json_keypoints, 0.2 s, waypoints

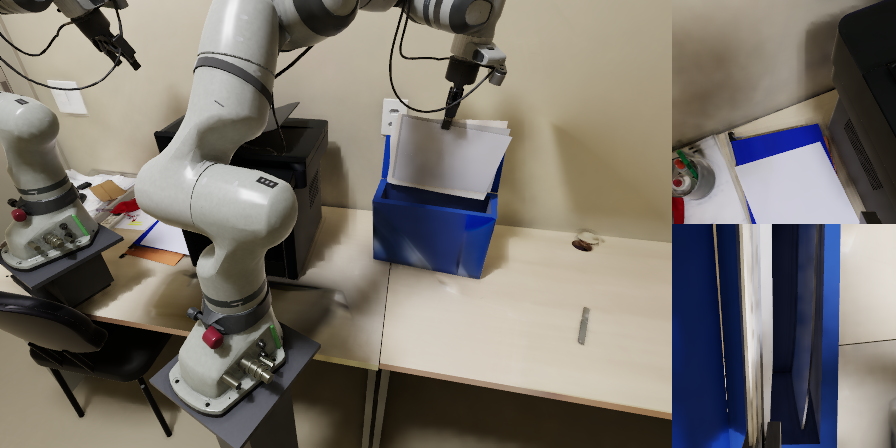R 675 -480 482, -3 10 -99, -97 -26 0, 5. L 350 392 589, 47 1 -88, -1 -100 -2, 88. Camera -299 -742 841, 69 43 -58, 53 -85 0
{"right": {"points": [677.8, -492.3, 601.4, 686.7, -476.8, 482.1, 662.5, -483.3, 482.1]}, "left": {"points": [293.9, 391.0, 694.8, 349.5, 338.5, 587.8, 350.4, 446.1, 589.6]}}

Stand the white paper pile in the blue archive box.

{"right": {"points": [676.9, -492.6, 566.1, 685.2, -476.9, 447.0, 665.7, -482.1, 446.7]}}
